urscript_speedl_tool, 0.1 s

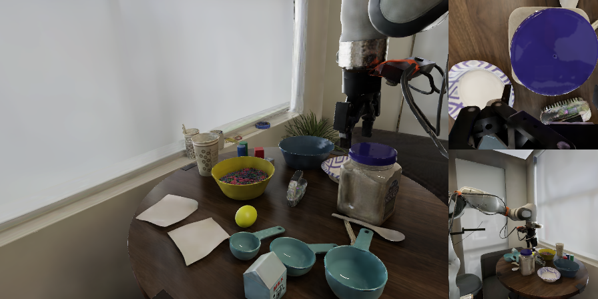R 279 242 576, 2 100 -2, -78 0 -62, 88. Camera 408, -3 38 93, 100 8 0

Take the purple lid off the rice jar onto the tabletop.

speedl(in_tool([0.007, -0.002, 0.012, 0.00, 0.00, 0.00]), a=5)
rq_move(0)
